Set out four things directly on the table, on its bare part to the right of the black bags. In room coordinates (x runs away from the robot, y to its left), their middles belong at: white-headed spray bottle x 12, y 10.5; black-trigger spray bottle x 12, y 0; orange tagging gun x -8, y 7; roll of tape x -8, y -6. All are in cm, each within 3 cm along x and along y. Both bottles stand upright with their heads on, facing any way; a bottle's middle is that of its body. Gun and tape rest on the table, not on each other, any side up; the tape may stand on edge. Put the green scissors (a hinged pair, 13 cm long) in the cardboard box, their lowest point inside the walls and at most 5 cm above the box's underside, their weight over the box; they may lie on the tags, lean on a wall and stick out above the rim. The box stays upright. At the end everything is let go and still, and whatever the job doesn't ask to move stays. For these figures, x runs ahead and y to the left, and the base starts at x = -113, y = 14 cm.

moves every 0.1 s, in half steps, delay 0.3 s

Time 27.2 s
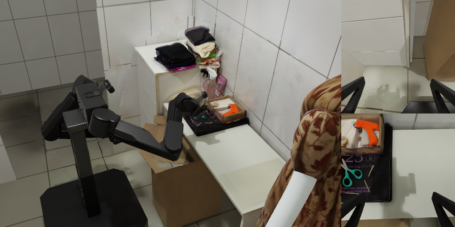C534 R548764641566571524535500406099e504754561 L416859714574552543542515410100e312807671

B518511502
B517511503
B517512503
B517512503
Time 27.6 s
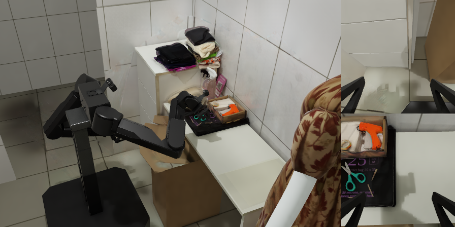C534 R551764646566571525535500406099e506754566 L419859718574552543542515411100e315807675

B517512502
B518511502
B518511502
B518511503
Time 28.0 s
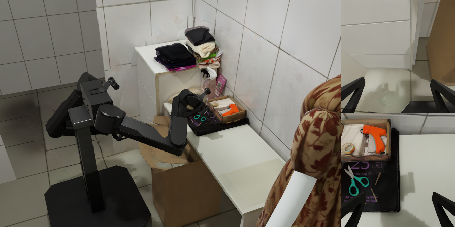C534 R553764651565571525536500407099e509754571 L421859723573552544543515411100e317807679

B518511503
B517512503
B517512502
B517512502
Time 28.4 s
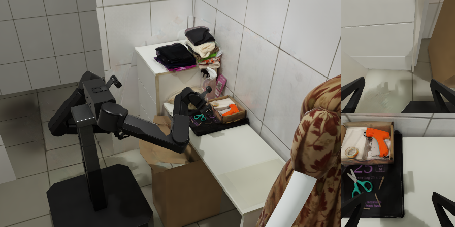C534 R556764656565571525536500407099e512754575 L423859727573552544543515411100e320807683

B517511502
B518511503
B518511503
B518511502
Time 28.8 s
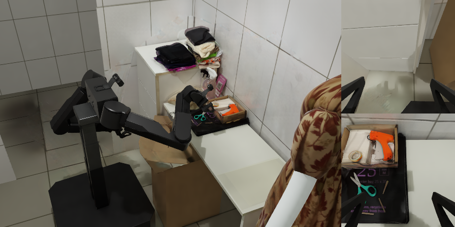C534 R558764661565571526537500407099e515754580 L425859732573552544543515411100e322807687

B518511502
B517511502
B517512503
B517512503
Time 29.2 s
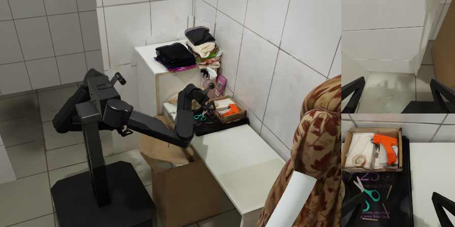C534 R561764666565571526537500407099e518754585 L427859736573552545544515411100e324807690

B517512503
B518511502
B518511502
B518511503
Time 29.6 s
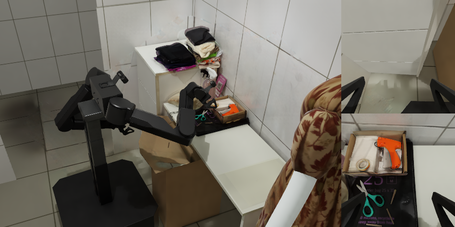C534 R563764671565571526538500407099e521754590 L429859740573552545544515412100e326807694

B518511503
B517512503
B513509502
B509506501
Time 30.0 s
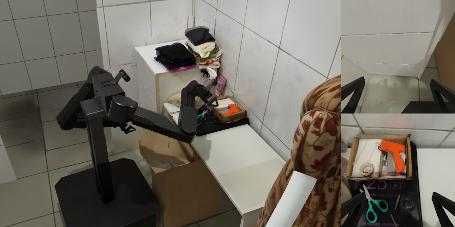C534 R566764676565571527538500407099e523754595 L432859745572552546545515412100e329807698

B505504500
hold
hold
hold
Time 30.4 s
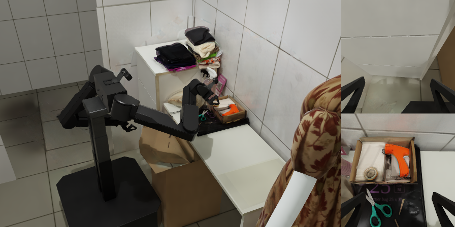C534 R567764680565571527538500408099e526754599 L433859748572552546545515412100e331807701

hold
R503510524495502513491
R506522546489502526491
R512526569488500532484
R512528569487502534489e517438581
R517514533489506517495
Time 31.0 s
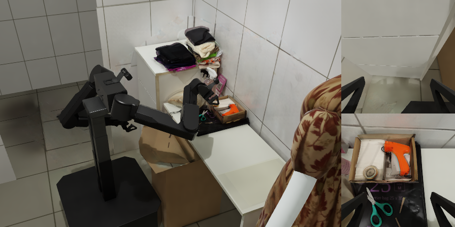C534 R568766682560576524537500407092e526752602 L433859749572552546545515412100e331807702

R520508526489504512490
R512520533492502520490
R511520539492504520495
R505508525495502511500e500460536
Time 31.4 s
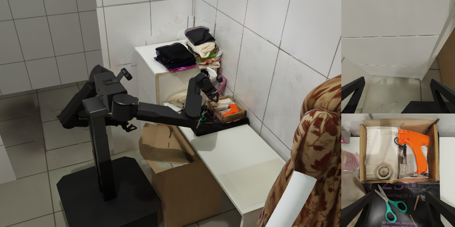C534 R568770693544588519538501408076e529744615 L433859749572552546545515412100e331807702

R507504517494502508490e499460529
R512502513492502507490
R508508520495502511494
R500512522496500512500
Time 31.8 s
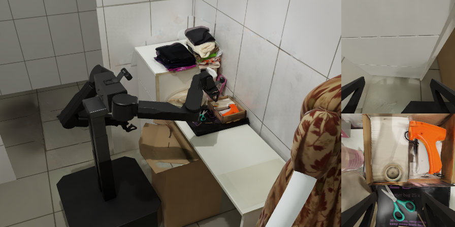C534 R569774700533593516538502408068e529740622 L433859749572552546545515412100e331807702

R503506517496502507500e495464527
R504504513496502507500e494456524
R511494510493502501500
R503502515496502507500
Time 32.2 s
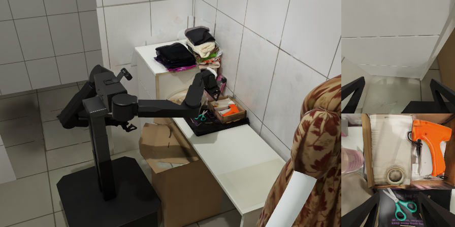C534 R570776703526596512537502407058e529736628 L433859749572552546545515412100e331807702

R499508511497500505500
R500504504e498484508
Re499484502
R505494496
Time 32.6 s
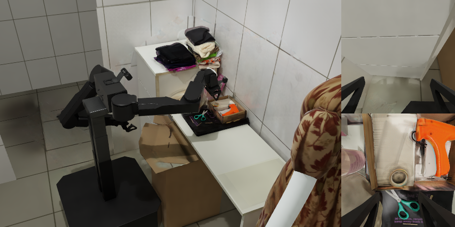C534 R571776705523597509536500407058e528731632 L433859749572552546545515412100e331807702

R503494499
R503496499
R503496499
R503496499
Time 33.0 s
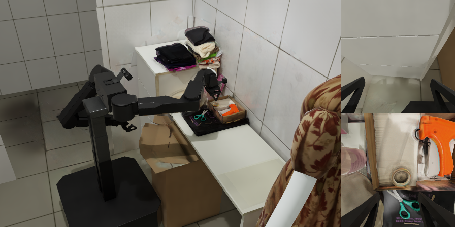C534 R570777705522597509537501407058e528730633 L433859749572552546545515412100e331807702

R503496499
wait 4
R507520499
R512536499
R508548497
R501558498499500506500e500510509
R497554501499500506500e499504511
R502536496495500502500
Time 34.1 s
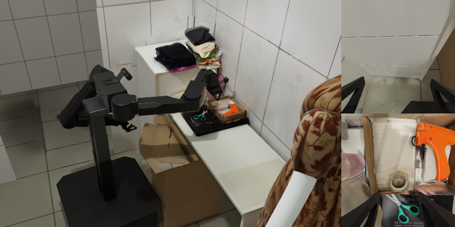C534 R573778705525596510536500407058e528730633 L433859749572552546545515412100e331807702

R500520504
R495524509
R493528510
R492534507e498502513
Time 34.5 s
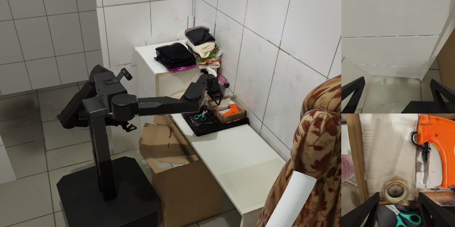C534 R575785704524597509536500407058e528731634 L433859749572552546545515412100e331807702

R491538504499498506500e499502511
R494524499
R493510505
R491508509
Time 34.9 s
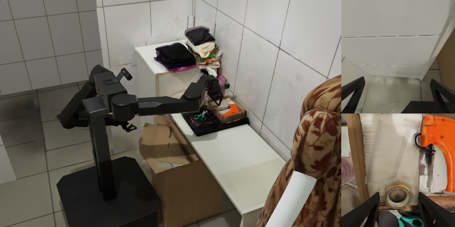C534 R575788705523597510536501407058e528731635 L433859749572552546545515412100e331807702

R492508507
R492508507
R493506505
R494506504
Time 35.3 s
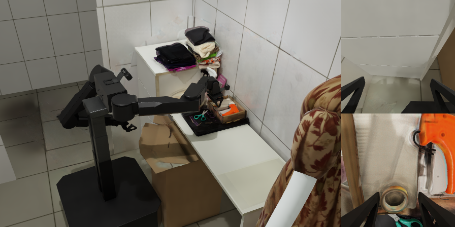C534 R575789705523597509536500407058e528731635 L433859749572552546545515412100e331807702

R495506502
R495506502499500502466
R496506500499500502466
R497504501499500502481
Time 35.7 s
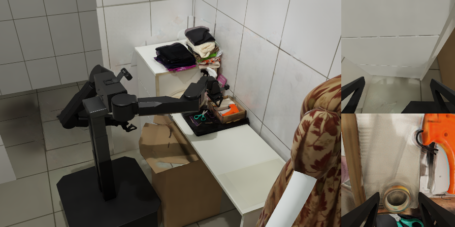C534 R575789705523597509537500407058e528731636 L433859749572552546545515412100e331807702

R498504499499500502485
R498504499500500500485
R498504499500500500485
R498504499
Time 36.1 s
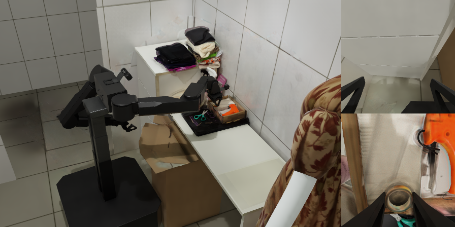C534 R575789706523597509537500407039e528731636 L433859749572552546545515412100e331807702

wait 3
R501474494
R500444491
R504440466
R510442440
R514456420
R514466421
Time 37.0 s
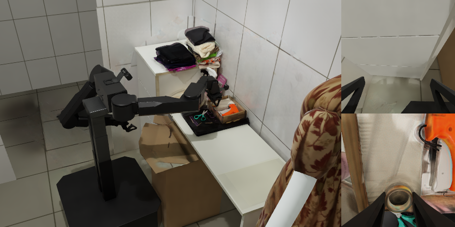C534 R573788705520598508537500407039e528731634 L433859749572552546545515412100e331807702

R508466428e495462427
R507466429e491460430
R514468421499500493490
R514472421
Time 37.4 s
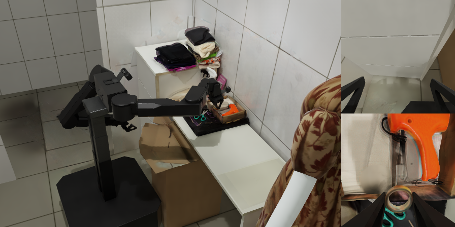C534 R574786693520598508537500407039e529729623 L433859749572552546545515412100e330807702

R510474424
R509476426
R509480426
R510484424
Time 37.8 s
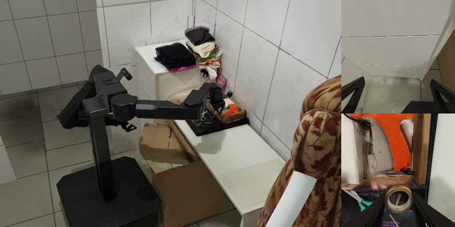C534 R575786679520598508537501407039e528727610 L433859749572552546545515412100e330807702

R510486424
R510490424
R510490424
R508494423
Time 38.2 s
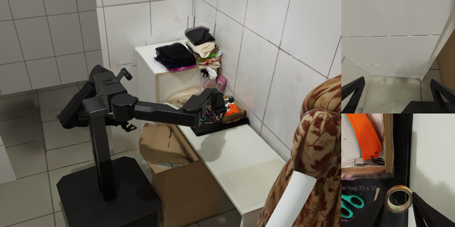C534 R575787665520598509537501407039e525727597 L433859749572552546545515412100e330807702

R507498420
R507502420
R507504420
R506504422
